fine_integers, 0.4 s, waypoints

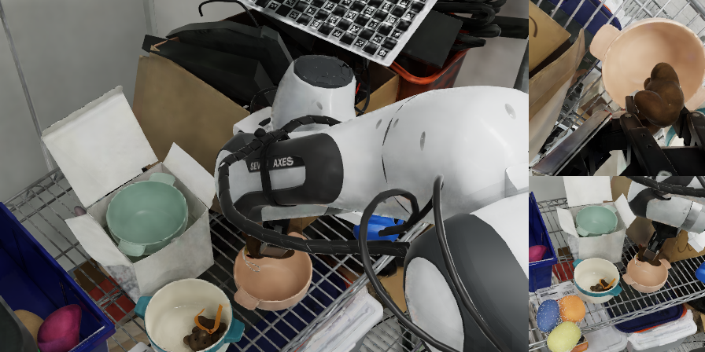R 674 -208 111, 14 11 -98, -71 70 -3, 35. Camera 169 237 1030, 49 -43 -76, -66 -76 0
67363,-20774,11136,-11479,27356,677,3536

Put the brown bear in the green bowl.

72781,-16111,19754,-9773,28046,941,3
